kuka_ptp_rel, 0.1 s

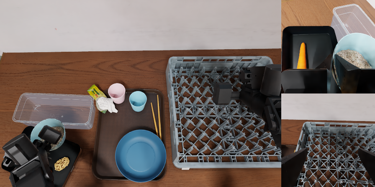R joints -1 70 74 -44 1 0, 353 -256 308, 76 -2 -65, -2 -100 1, 86. L joints 33 52 33 -28 -7 -25, 216 417 154, 50 48 -72, 82 -54 21, 3. Camera 61 57 837, 46 -2 -89, -4 -100 0

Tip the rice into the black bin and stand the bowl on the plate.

L: PTP_REL {A1 4.46, A2 2.12, A3 0.70, A4 1.50, A5 0.56, A6 1.00}
L: GRIP(0.0)
